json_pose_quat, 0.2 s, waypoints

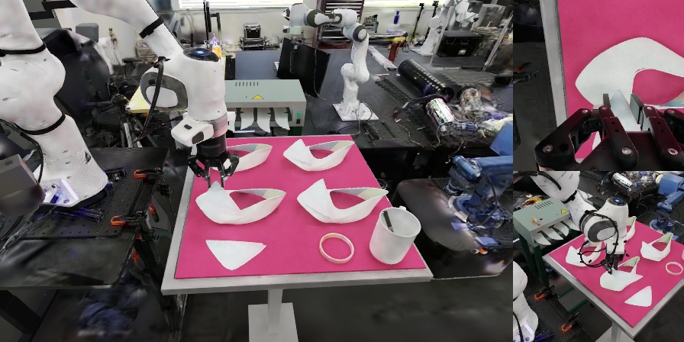R 437 -92 119, 0 0 -100, 100 0 0, 32. Camera 531 -680 632, 2 78 -63, 100 -4 0
{"arm": {"position": [0.437, -0.092, 0.119], "rotation": [0.002, -0.707, -0.707, 0.000], "gripper": 0.032}}

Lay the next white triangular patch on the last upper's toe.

{"arm": {"position": [0.449, -0.044, 0.117], "rotation": [0.001, -0.833, -0.553, 0.000], "gripper": 0.000}}
